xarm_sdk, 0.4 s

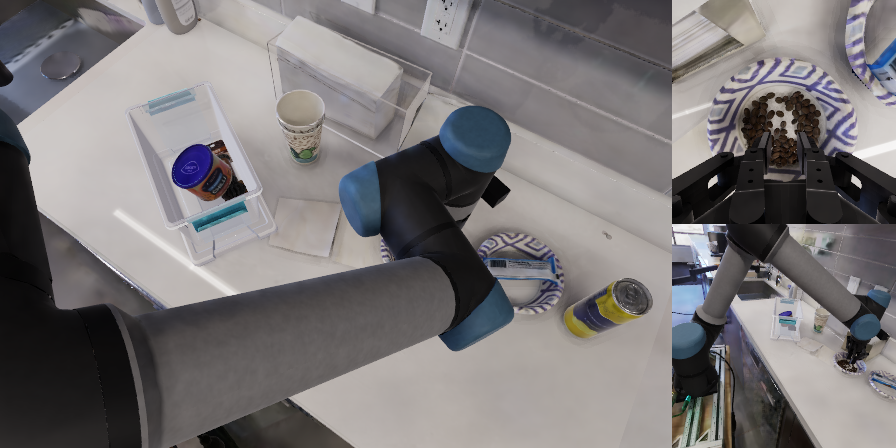R 631 -129 60, 0 0 -100, -21 -98 0, 25. Camera 302 -206 725, 35 29 -89, 65 -76 0
arm.set_servo_cartesian([630.5, -129.3, 60.1, -179.9, 0.1, -12.0])
arm.set_gripper_position(247)

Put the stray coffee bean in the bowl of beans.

arm.set_servo_cartesian([630.1, -129.1, 147.7, -179.9, 0.1, -12.0])
arm.set_gripper_position(496)
